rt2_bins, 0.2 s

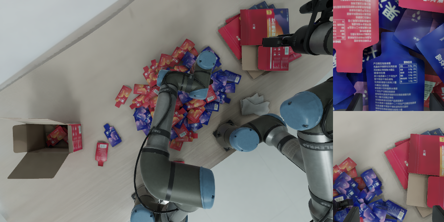R 294 -541 439, 40 -22 -89, -49 -87 0, 88. L 404 -336 41, 1 3 -100, 21 98 3, 83. Camera 302 -66 999, 4 -3 -100, -60 -80 0

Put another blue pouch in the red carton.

0 128 128 128 128 128 128 0 128 128 127 128 128 128 45
